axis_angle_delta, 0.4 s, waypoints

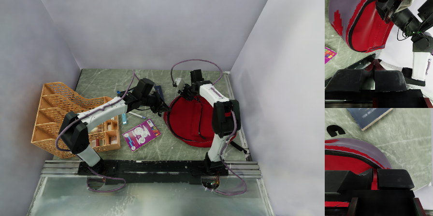R 427 -187 90, 37 44 -82, 90 -39 19, 9. L 262 -73 219, 27 -76 -59, 21 -55 81, 0. Camera -185 -18 960, 52 -2 -85, 0 -100 3

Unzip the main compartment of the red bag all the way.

right position: -0.3 0.1 0.2; rotation: -0.73 0.68 -0.07 20.7; gripper: 0.0
left position: 0.0 0.0 0.0; rotation: -0.58 -0.51 0.64 0.4
